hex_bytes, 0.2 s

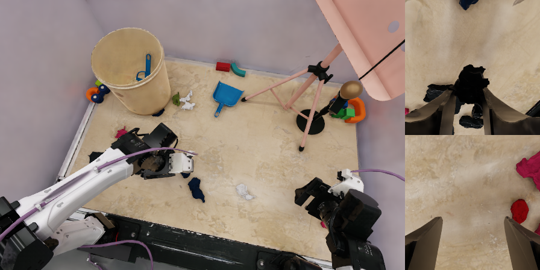R 352 667 17, 22 78 59, 88 10 -46, 74. L -164 681 109, 15 99 -2, 7 -3 -100, 29. Camera 751, 0 94 33, 100 0 0

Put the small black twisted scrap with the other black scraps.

86552A88096786567C2CA5CC7E474D8B986E58FFFF
